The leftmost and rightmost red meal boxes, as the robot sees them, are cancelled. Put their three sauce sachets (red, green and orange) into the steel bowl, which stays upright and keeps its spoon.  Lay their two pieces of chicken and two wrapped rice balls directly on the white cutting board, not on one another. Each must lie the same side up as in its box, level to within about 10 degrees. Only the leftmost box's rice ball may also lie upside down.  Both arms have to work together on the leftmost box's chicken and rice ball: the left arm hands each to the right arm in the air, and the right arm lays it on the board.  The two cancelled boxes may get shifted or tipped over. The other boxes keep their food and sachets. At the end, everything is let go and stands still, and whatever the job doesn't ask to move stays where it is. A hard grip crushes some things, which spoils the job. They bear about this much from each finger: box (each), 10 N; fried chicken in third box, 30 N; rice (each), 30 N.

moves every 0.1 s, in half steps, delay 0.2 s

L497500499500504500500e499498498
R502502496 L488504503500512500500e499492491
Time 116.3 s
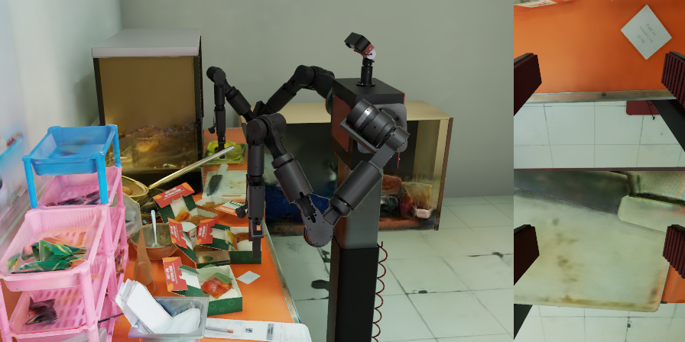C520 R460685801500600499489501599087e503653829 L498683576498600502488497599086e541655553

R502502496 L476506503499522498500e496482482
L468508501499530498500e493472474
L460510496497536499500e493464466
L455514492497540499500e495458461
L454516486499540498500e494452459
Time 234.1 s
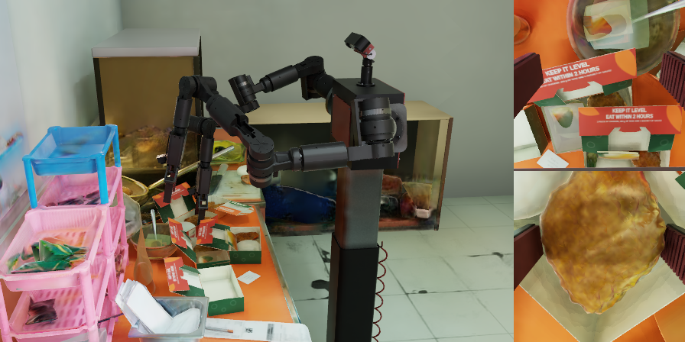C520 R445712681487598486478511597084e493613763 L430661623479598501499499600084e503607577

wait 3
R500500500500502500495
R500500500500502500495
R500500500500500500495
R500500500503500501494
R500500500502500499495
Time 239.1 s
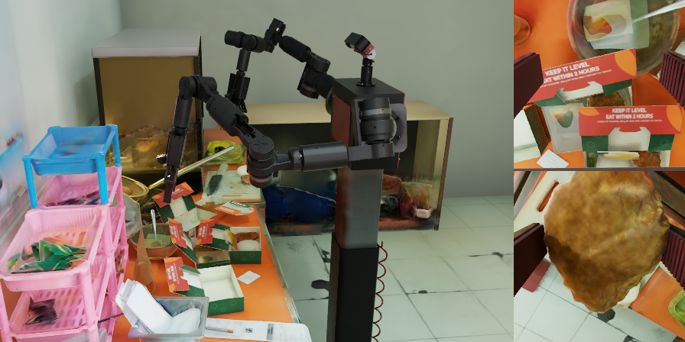C520 R471645783480597487438497579079e515565867 L430661623479598501499499600084e503607577

hold
R498512497e496502498
R487544487501496497500e486504492
R476588477500490496500e473510484
R475628475500488493500e463520478
R484656477499486491500e458530474
R502674485499484491500e456538475
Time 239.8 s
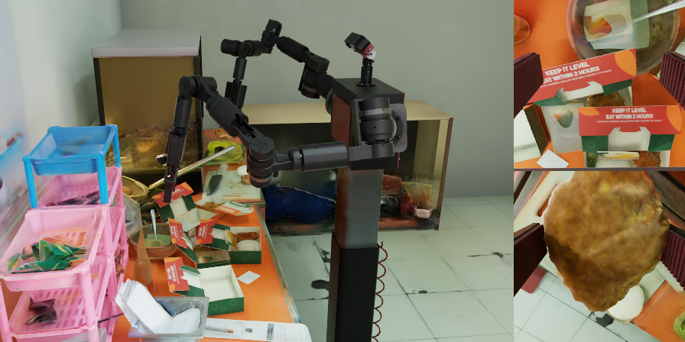C520 R466661778483597485434500575079e511568865 L430661623479598501499499600084e503607577

R517672489499484491500e460544478
R531656497498484489500e466548483
R537626503497488492500e477542489
R531580504499494494500e487526494
R514532503e493512497
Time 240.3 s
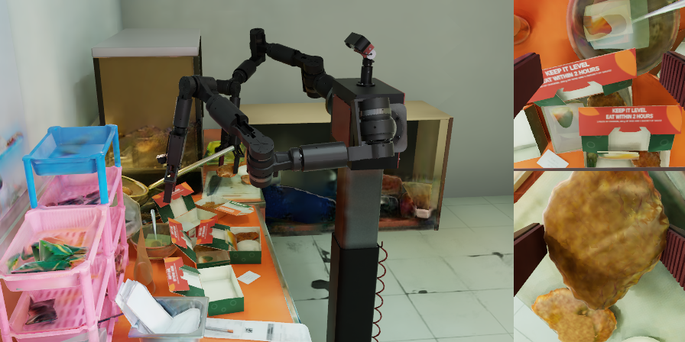C520 R470701775492598481424506564079e503576860 L430661623479598501499499600084e503607577

R503506501
hold
hold
hold
R500502500
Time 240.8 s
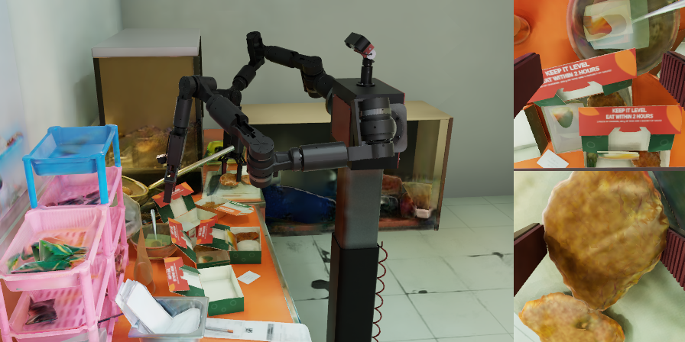C520 R471705775493598481423507563079e502579860 L430661623479598501499499600084e503607577

R502504499
R503506501
R501506502
R500506500
R502506499
hold
R500504500
R500504500e497490492
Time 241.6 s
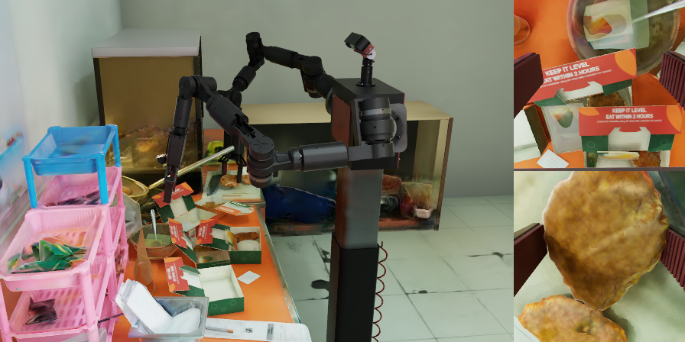C520 R472706775493598481423507563079e501579859 L430661623479598501499499600084e503607577

R500504500e497488492
R500504500
R500506500
R500506500
R500504500
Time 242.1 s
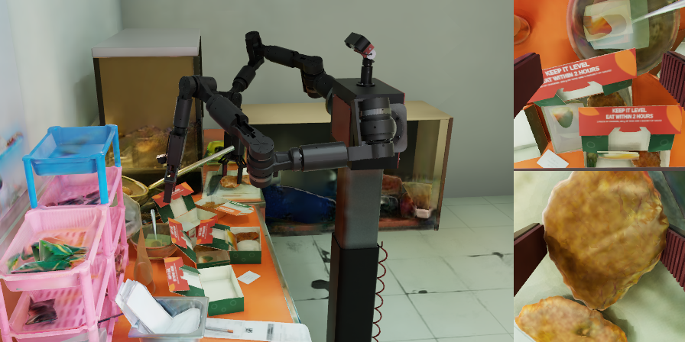C520 R472707775493598481423507563079e501578858 L430661623479598501499499600084e503607577

R500504500
R500506500
R500506500
R500506500
R500500500
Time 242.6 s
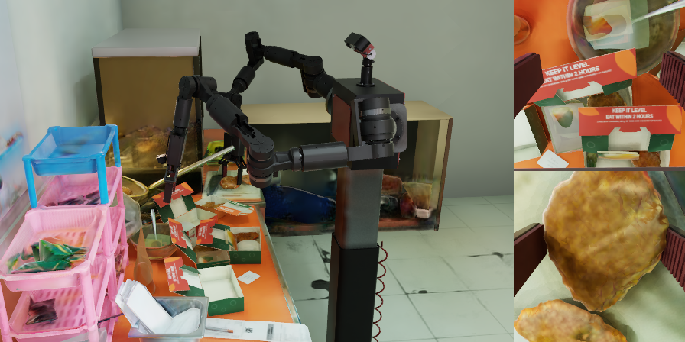C520 R472708775493598481423507563079e500579858 L430661623479598501499499600084e503607577

R500500500
hold
R501500502
R501498502
hold
R500498500500500500514
R500500500500500500507
R498500501500500500506
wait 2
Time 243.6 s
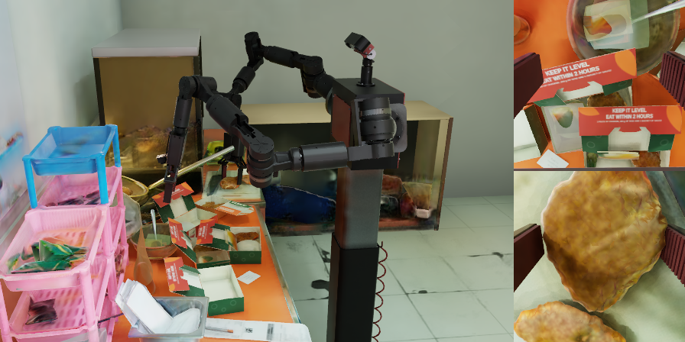C520 R472708775493598481423507563083e501578858 L430661623479598501499499600084e503607577

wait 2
R504460507
R507422515
R509412530499498503500
R514416541
R517420551499496506500
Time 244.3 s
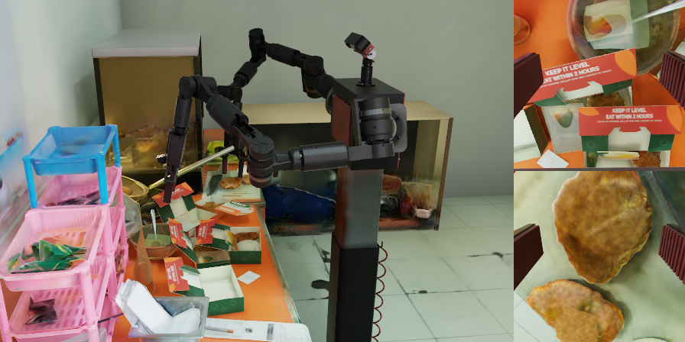C520 R474694780493598481422506562084e510573865 L430661623479598501499499600084e503607577

R519424557499494506500
R519426561499496506500
R520426558499496506500
R518424559499496506500
R520424558498496504500
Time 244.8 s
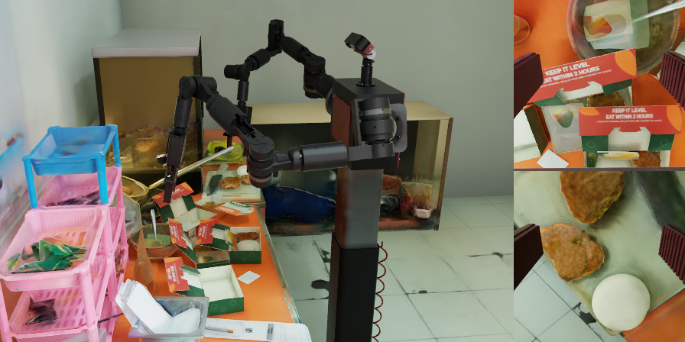C520 R479677793491598480418504557084e529568876 L430661623479598501499499600084e503607577

R520426558498496504500e591526540
R519426557497496507500e585538535
R506454529
R499486506
hold
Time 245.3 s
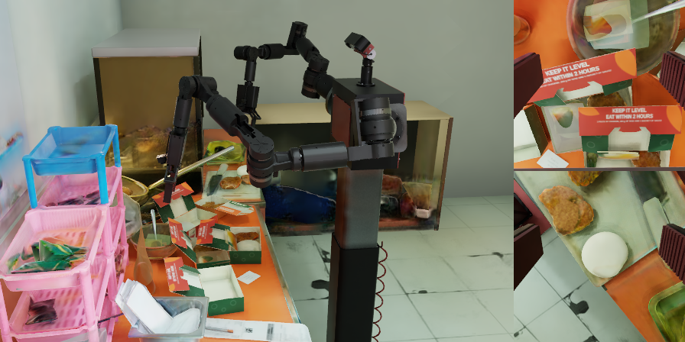C520 R484660807488597479415501553084e548570884 L430661623479598501499499600084e503607577

hold
L502502503e500500500
L504508510499508498500e499500506
L504518518497516495500e497500514
L508526528496520493500e495498522
L510532536495526491500e495498526
L514538541496532490500e494498532
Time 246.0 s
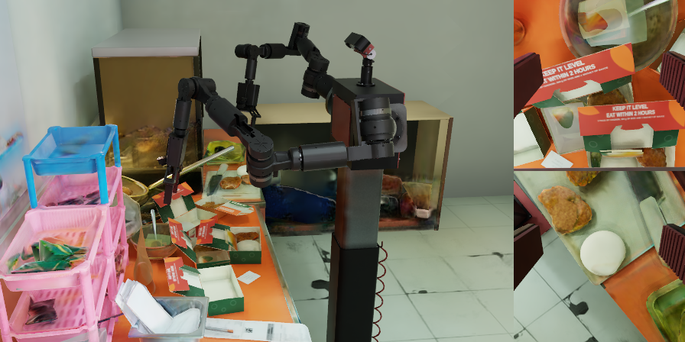C520 R484660807488597479415501553084e550571885 L431665627483599501513501599084e502607581

L514542545495538489500e494498536
L515544547495540489500e493494542
L517544551495540489500e495494545
L517544551496544490500e496494547
L515544552496544490500e498494550
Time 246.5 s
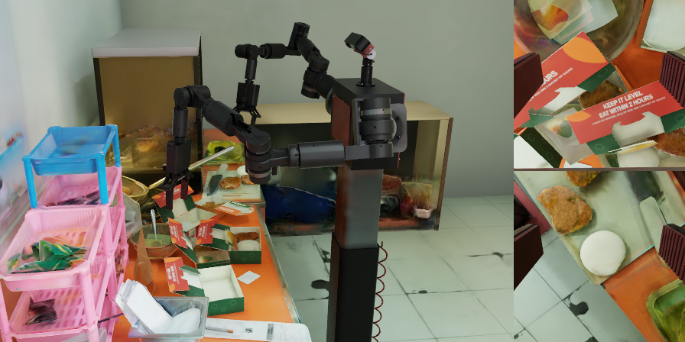C520 R484660807488597479415501553084e550571885 L435675638493600501545502589084e501606589

L513542548497544492500e499494555
L511538548499544494500e500494554
L507534545499542494500e503492555
L503530543500542496500e503492555
L501526539499540498500e504494549
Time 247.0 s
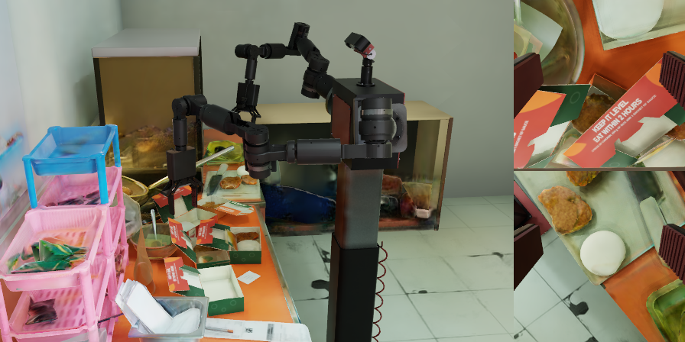C520 R484660807488597479415501553084e550571885 L438687652501600501582499558084e501604603

L499522536500536500500e507494545
L495518534500534500500e507496542
L493514530501530502500e507496542
L493508528501526502500e507496531
L492506521499524503500e506496529
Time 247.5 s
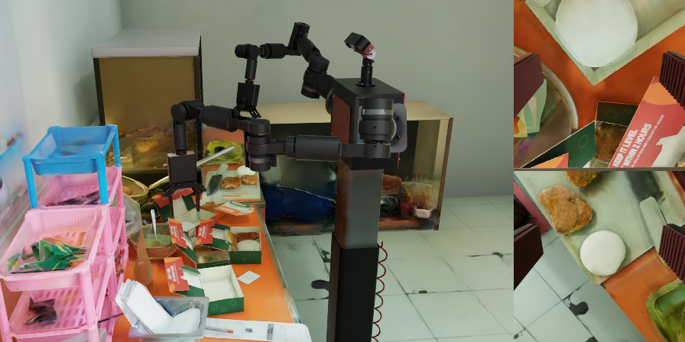C520 R484660807488597479415501553084e550571885 L437692660501600501595498530084e502603614

L492504517499518503500e505498520
L494502513501512502500e503498512
L495500508501506502500e501500502
Le499500498
hold
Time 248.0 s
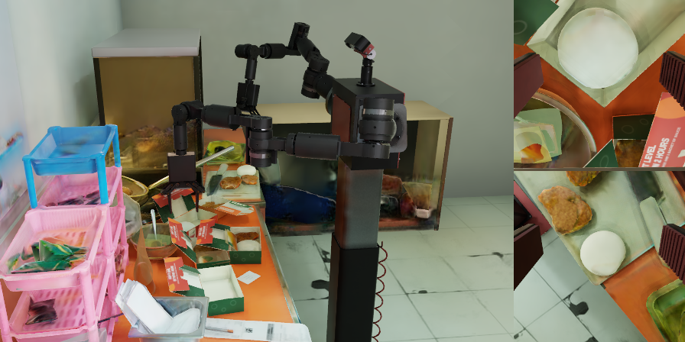C520 R484660807488597479415501553084e550571885 L436693664500600501599500515084e504602620

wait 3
L499518503e501508502
L496550509501500502500e505524509
L496556512e504528507
L500532504e503516501
L501508502e496506486
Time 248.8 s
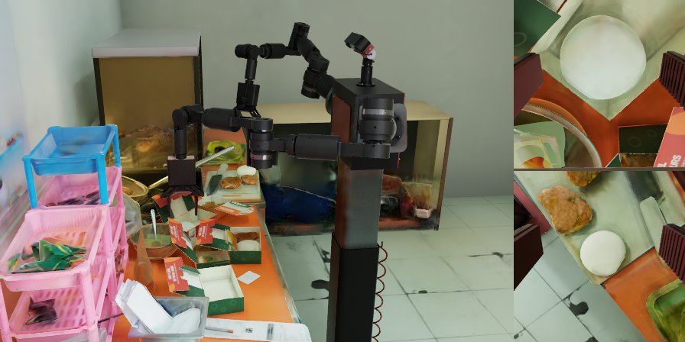C520 R484660807488597479415501553084e550571885 L435701665499600501599501514084e505604622

Le495502480
Le495502480
Le495502480
Le495502480
L499502498e493498481
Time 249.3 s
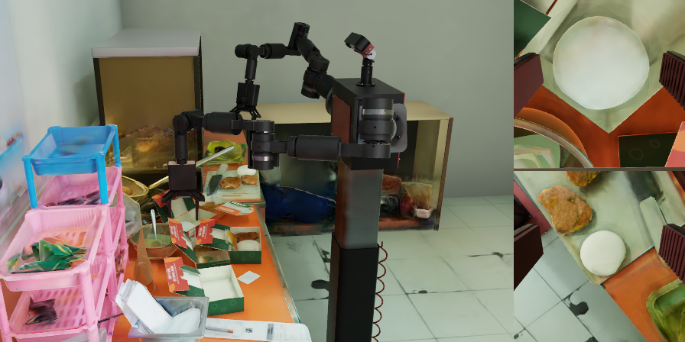C520 R484660807488597479415501553084e550571885 L435701666499600501599501514084e505606624

Le493498481
L498502497499500503500e494502478
L498504497e495504480
L499506498
L499506498
L499506498
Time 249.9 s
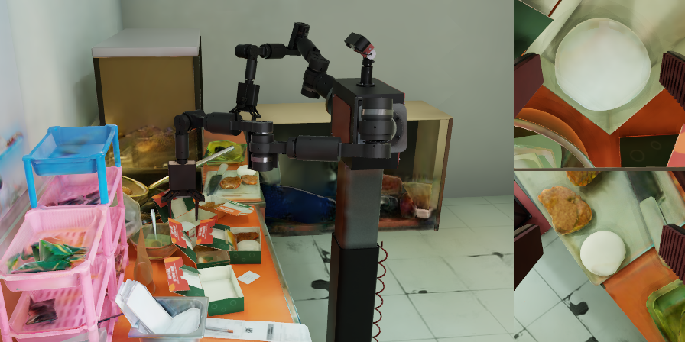C520 R484660807488597479415501553084e550571885 L434701665497600501599502514084e505606621

L502506499
L501506497
L499504498
hold
hold
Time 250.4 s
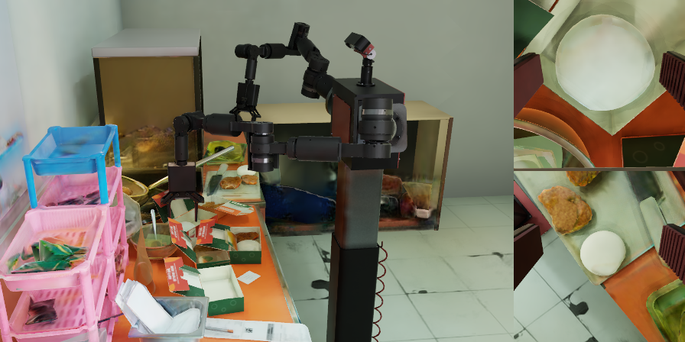C520 R484660807488597479415501553084e550571885 L434702665497600501599502514084e505606622

hold
hold
hold
hold
hold
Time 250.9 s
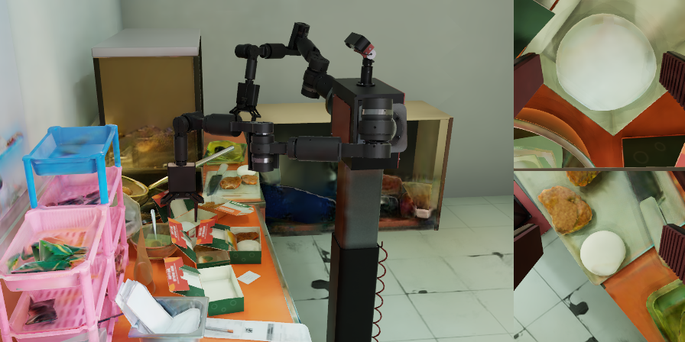C520 R484660807488597479415501553084e550571885 L434703665498600502599502514084e505606622

L501502502
L503504501
L504504502
L502502503
L502502503
L502504503
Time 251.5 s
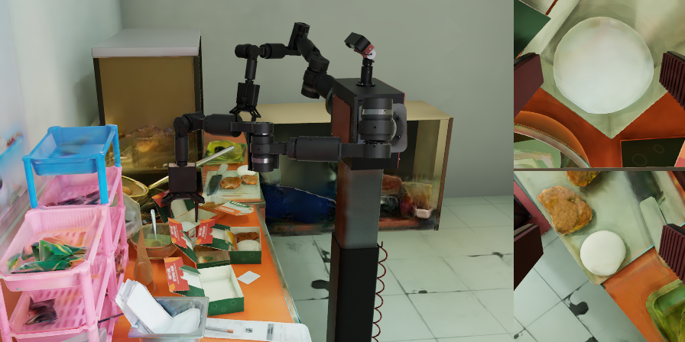C520 R484660807488597479415501553084e550571885 L435703666498600502599502514084e505606622

L504504502
L504504502
L502504503
L501502502
L503502501
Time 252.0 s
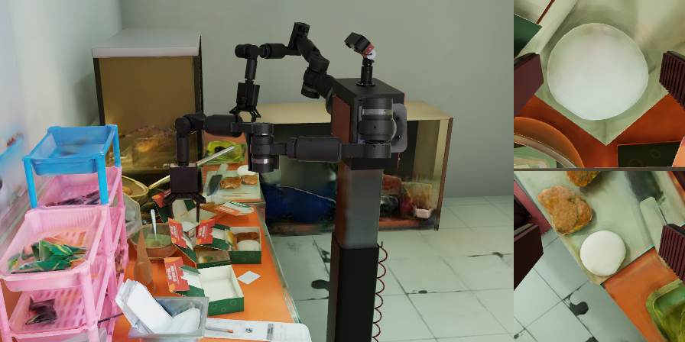C520 R484660807488597479415501553084e550571885 L435704667498600502599502514084e505607621

L504504502
L501504502
L500506500
L500506500
L500506500
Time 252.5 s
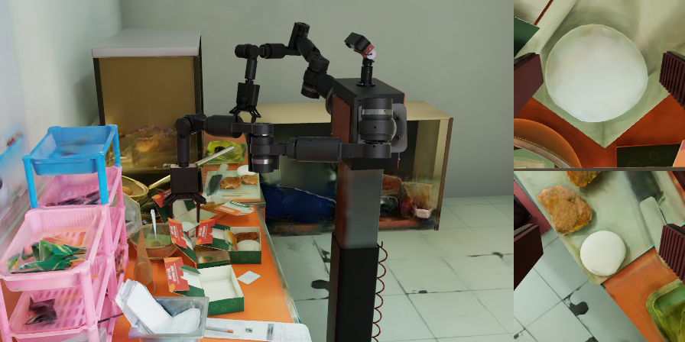C520 R484660807488597479415501553084e550571885 L436705667498600502599502514084e505607621

L500506500
L500506500
L500504500
hold
L500504500
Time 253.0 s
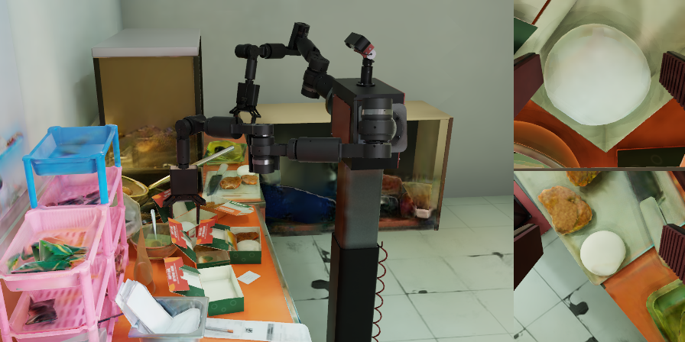C520 R484660807488597479415501553084e550571885 L436706667498600502599502514084e505608622

L500506500
L501506502
L500506500
L500506500
L500504500
